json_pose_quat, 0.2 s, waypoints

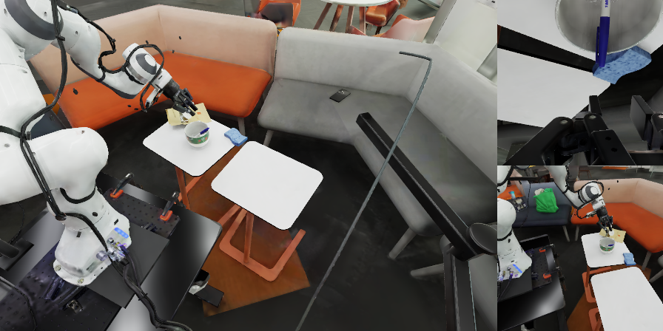R 621 67 200, 14 -60 -78, 97 24 -1, 33. Camera -149 -540 939, 59 26 -76, 40 -92 0
{"arm": {"position": [0.621, 0.067, 0.200], "rotation": [0.257, 0.579, 0.746, -0.206], "gripper": 0.033}}

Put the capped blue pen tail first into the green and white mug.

{"arm": {"position": [0.623, 0.067, 0.198], "rotation": [0.260, 0.582, 0.743, -0.204]}}
